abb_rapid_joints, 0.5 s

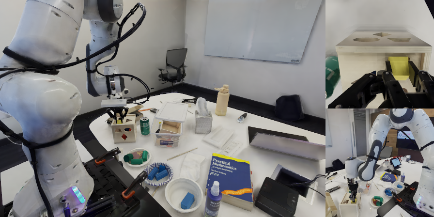R joints 19 34 19 -129 -30 159 14, 388 356 149, 0 0 -100, -76 65 0, 29. Camera -25 -455 650, 63 64 -43, 71 -71 -2
MoveAbsJ [19.5,33.8,19.2,-128.7,-30.4,158.8,14.0], vmax, fine, tool0;
g_MoveTo 29.3;

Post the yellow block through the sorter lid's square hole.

MoveAbsJ [18.0,33.4,23.6,-122.2,-24.1,143.1,9.5], vmax, fine, tool0;
g_MoveTo 0.0;
